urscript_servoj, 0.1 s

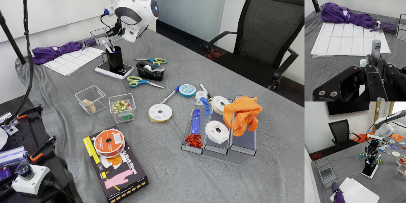R joints 9 49 -9 -78 61 92 49, 639 252 193, -31 81 -50, 94 34 -2, 12. Camera 234 -709 631, 42 61 -67, 80 -60 -4
servoj([0.1596, 0.8528, -0.1494, -1.3563, 1.0693, 1.6048, 0.8534])
rq_move(220)

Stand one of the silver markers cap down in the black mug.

servoj([0.1406, 0.8963, -0.1351, -1.3249, 1.0914, 1.6085, 0.8084])
rq_move(254)
